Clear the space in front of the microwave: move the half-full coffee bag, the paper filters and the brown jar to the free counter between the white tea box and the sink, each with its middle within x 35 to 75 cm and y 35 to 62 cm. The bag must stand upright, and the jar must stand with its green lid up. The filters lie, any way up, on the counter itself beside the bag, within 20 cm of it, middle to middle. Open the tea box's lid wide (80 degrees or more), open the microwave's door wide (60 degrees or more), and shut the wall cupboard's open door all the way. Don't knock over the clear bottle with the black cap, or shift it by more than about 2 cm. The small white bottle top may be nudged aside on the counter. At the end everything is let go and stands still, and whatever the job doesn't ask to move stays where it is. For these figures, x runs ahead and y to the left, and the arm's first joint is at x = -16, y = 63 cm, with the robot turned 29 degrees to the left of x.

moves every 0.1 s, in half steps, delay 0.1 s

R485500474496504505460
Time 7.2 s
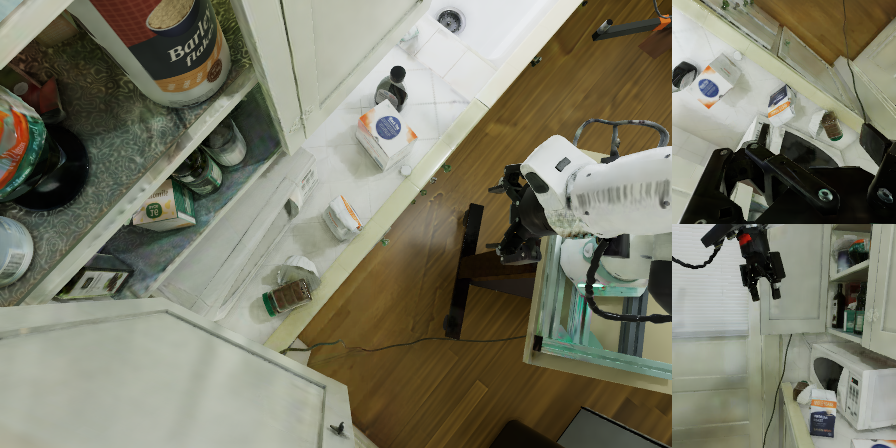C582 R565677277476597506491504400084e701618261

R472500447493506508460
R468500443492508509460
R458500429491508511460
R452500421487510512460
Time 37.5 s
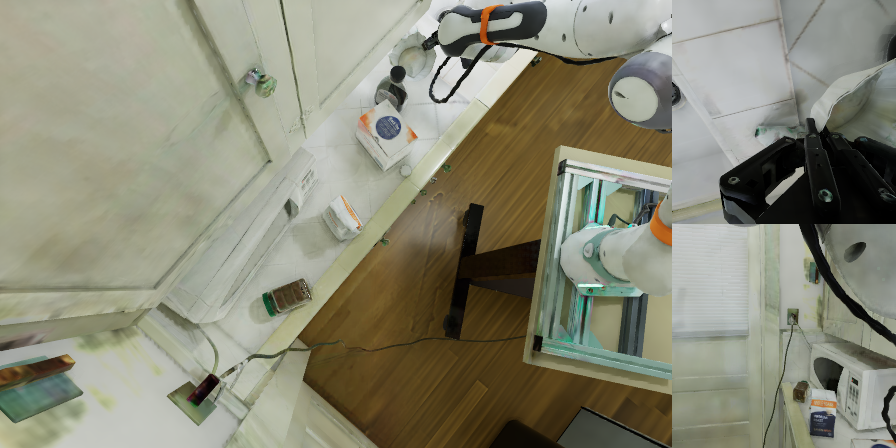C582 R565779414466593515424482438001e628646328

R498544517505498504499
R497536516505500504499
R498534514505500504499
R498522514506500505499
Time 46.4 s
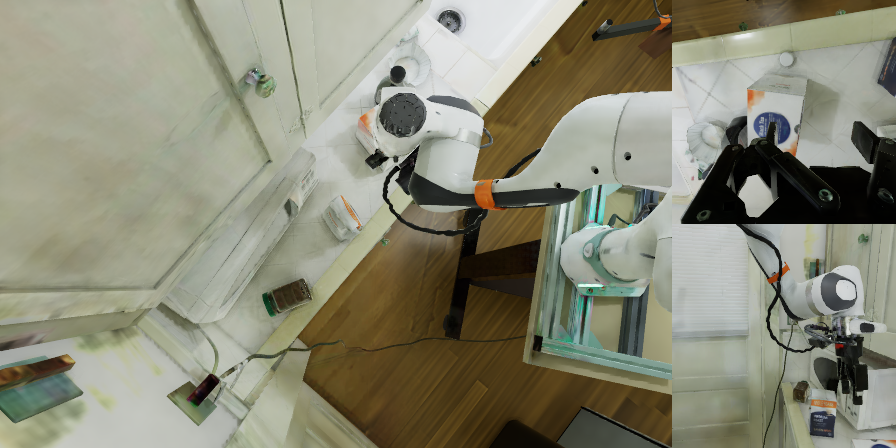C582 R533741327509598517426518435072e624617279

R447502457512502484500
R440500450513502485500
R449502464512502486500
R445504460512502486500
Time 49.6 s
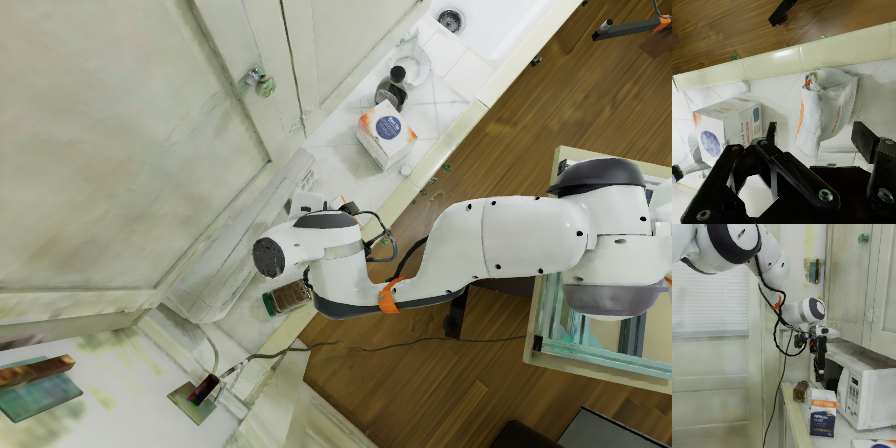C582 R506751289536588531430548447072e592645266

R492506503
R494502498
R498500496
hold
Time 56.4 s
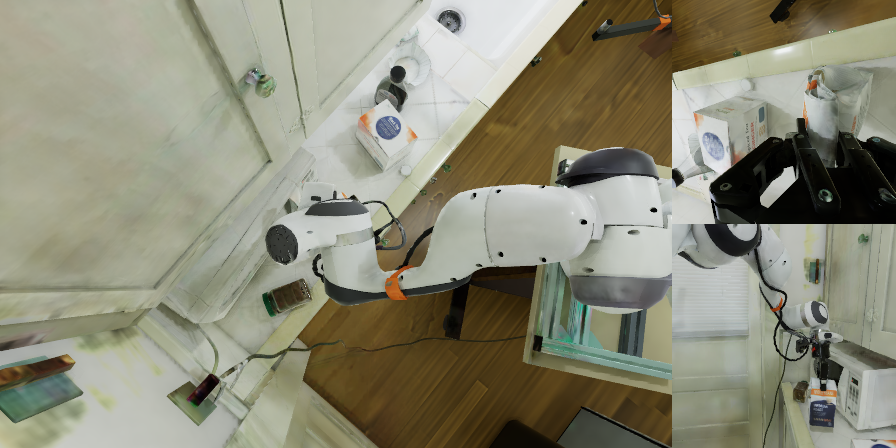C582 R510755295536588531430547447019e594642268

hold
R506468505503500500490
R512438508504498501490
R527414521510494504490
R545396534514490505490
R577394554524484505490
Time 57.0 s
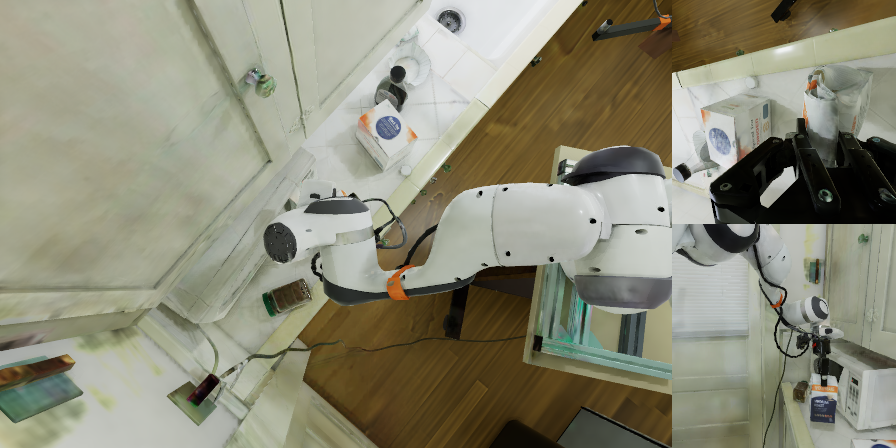C582 R510749296535588532429547447019e596639268

R608400571529478507490
R618422571529476507490
R616442564523476510490
R610458559519476511490
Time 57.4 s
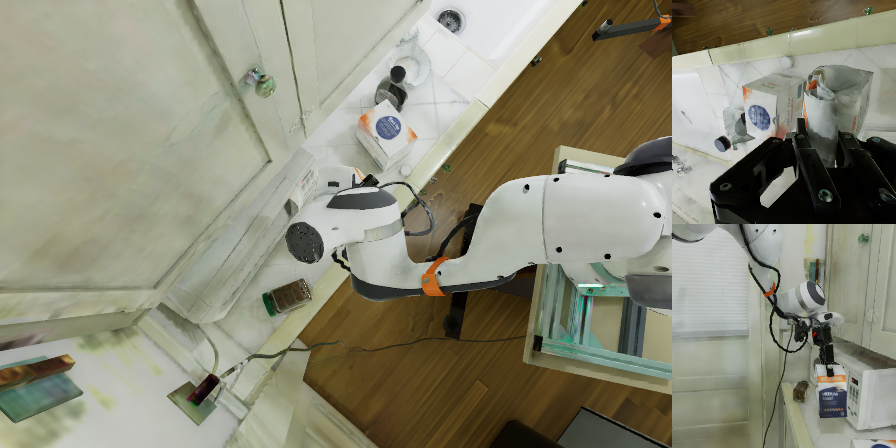C582 R519735306532584545433553448019e607628268

R583474538514482512490
R579478537509480514490
R576478540507478514490
R584476550507474514490
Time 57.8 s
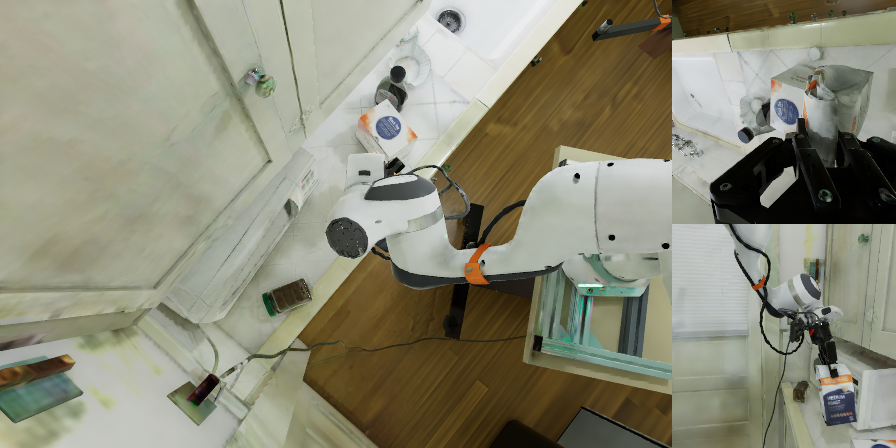C582 R530730314527581552437555446019e619619269

R571480538505478512490
R572482539499478513490
R574484543497474513490
R579482553495472514490
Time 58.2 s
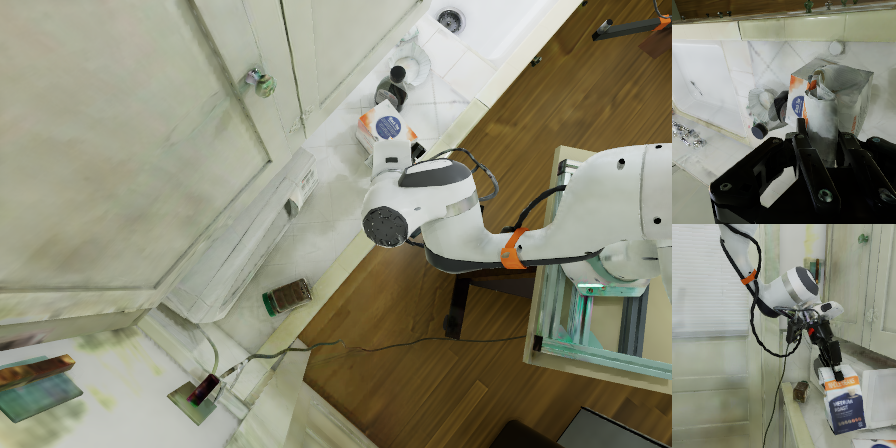C582 R539727321520581555439555443019e629614271

R566486539495476512490
R568488541491476513490
R566490539490474515490
R571492549487470515490
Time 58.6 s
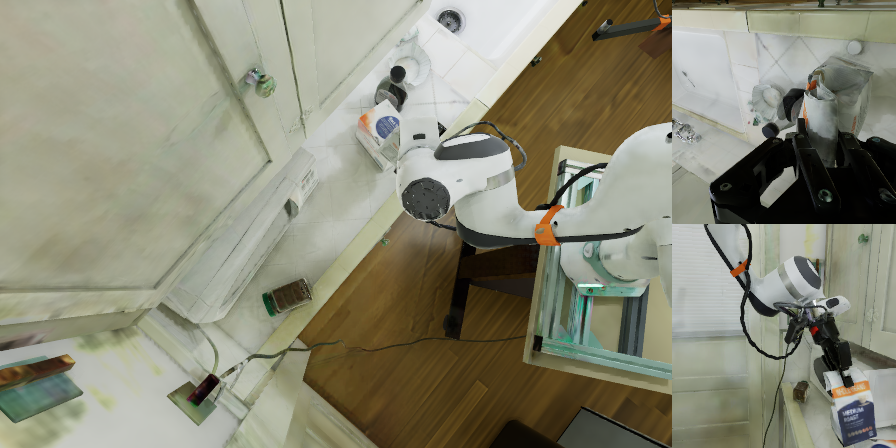C582 R548725330514583554442551437019e640610273

R559494536491476513490
R559498536487478515490
R558500537484476518490
R560504547481476518490
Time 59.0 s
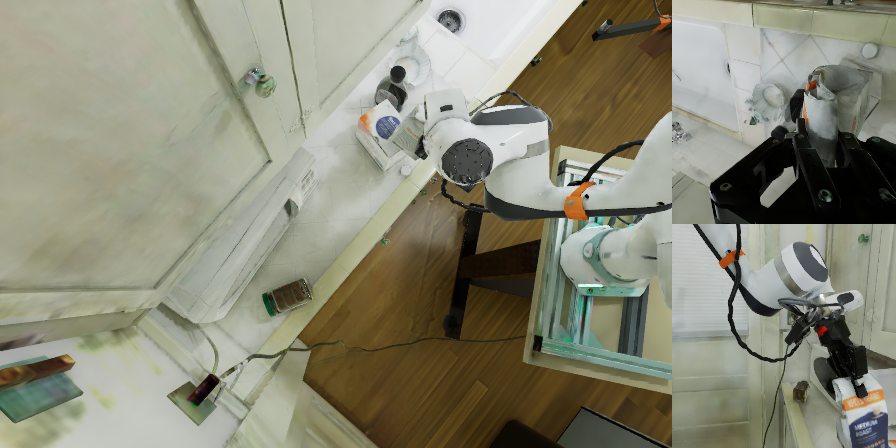C582 R556725339506587550445545429019e650608275

R547504531486480517490
R546506529484482515490
R542510528481484515490
R539512529480484514490
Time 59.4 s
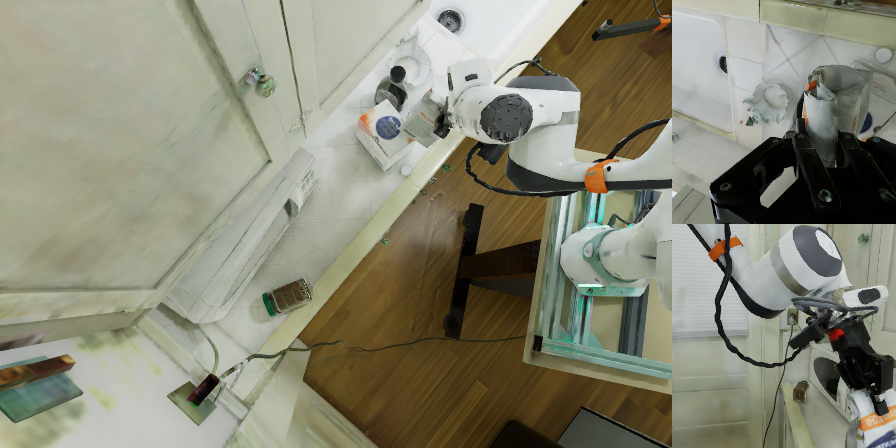C582 R564725349500590544448537423019e656608277

R541516541481486513490
R541520547484486512490
R536522547486486509490
R533530553492486503490
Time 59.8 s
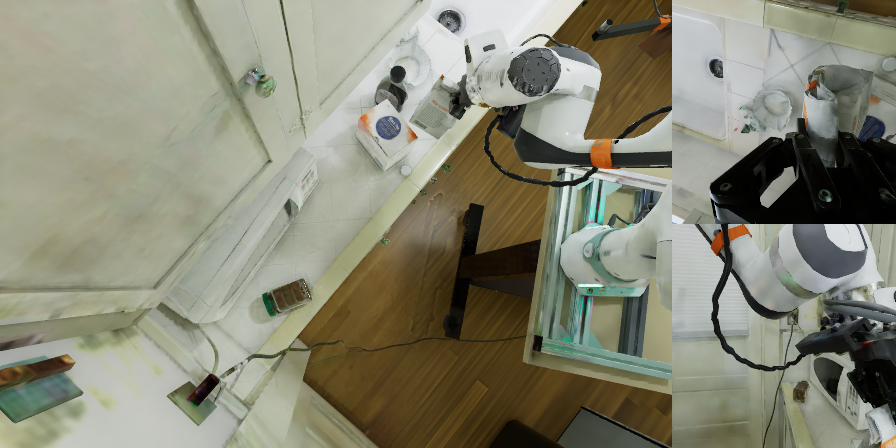C582 R571727359496594535451529418019e658608279

R528538559497488497490
R523542568504488493490
R509534553505490494490
R507542556509492489490
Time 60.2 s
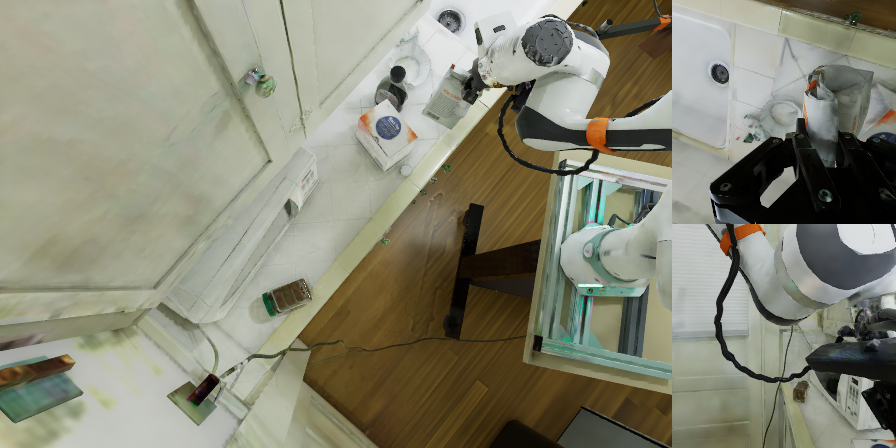C582 R578730366498595532455527415019e656609281

R507550562512490486490
R510556567514490483490
R510570570517490483490
R509580566520490483490
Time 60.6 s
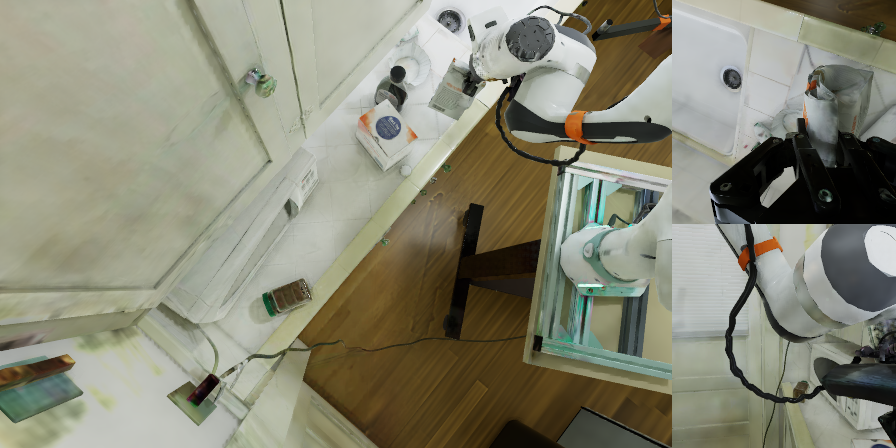C582 R581737375506593535460534415019e645611284

R505578555519490485490
R500588543515492489490
R495594533514494493490
R493582523510494498490
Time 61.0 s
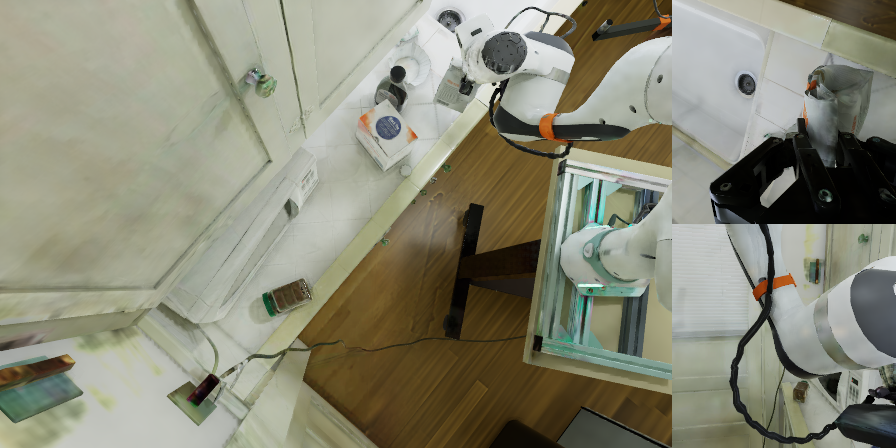C582 R584748382514590541466543416019e631615287

R493574518507496501490
R491562511506496502490
R489552506506496505490
R489546504505496507490
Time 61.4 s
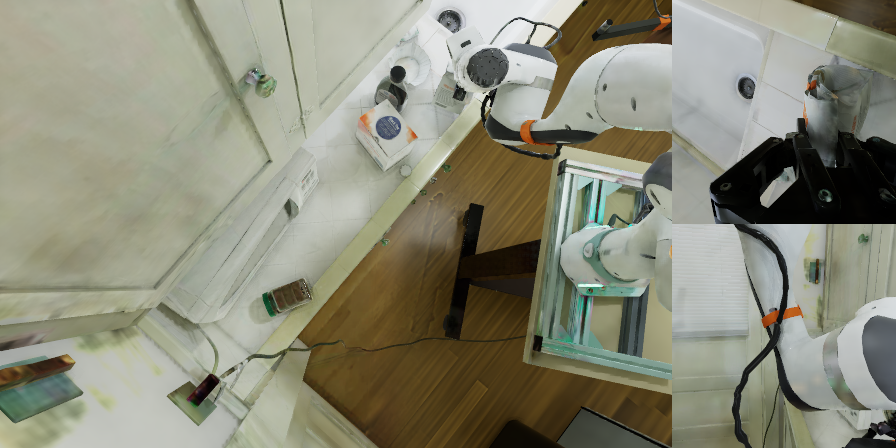C582 R584758385517588544468547417019e621621289

R489544501502496507490
R492542501502496507490
R491532498502496507490
R490522496501498508490
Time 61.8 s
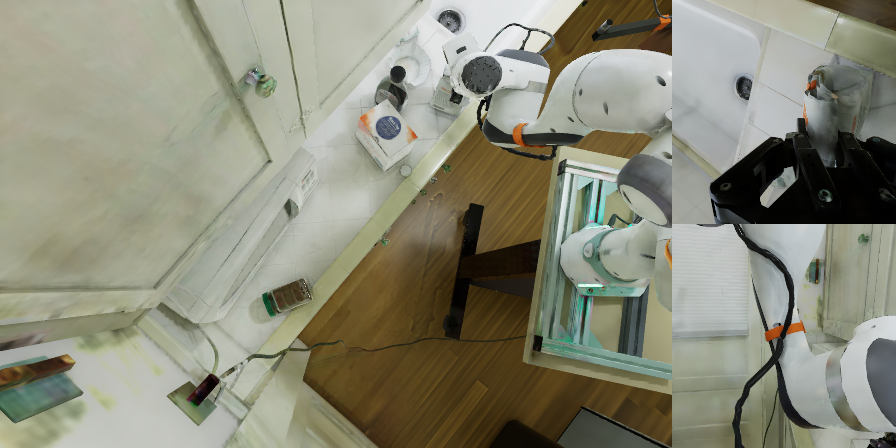C582 R584764385517588545469548418019e616625291

R491514495501498508490
R490508494501498508490
R491510492501496508539
R491510492501496508539
